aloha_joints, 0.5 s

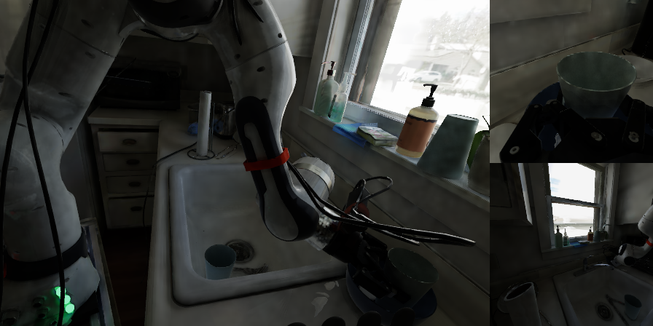R joints -12 30 -15 -121 -135 136 -14, 575 -404 82, 48 -82 -31, -86 -50 -1, 78. Camera 69 -496 479, 55 73 -42, 82 -56 11
[-0.212, 0.528, -0.269, -2.104, -2.360, 2.372, -0.245, 0.89]

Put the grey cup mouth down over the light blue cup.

[-0.118, 0.394, -0.333, -2.217, -2.431, 2.243, -0.507, 0.43]
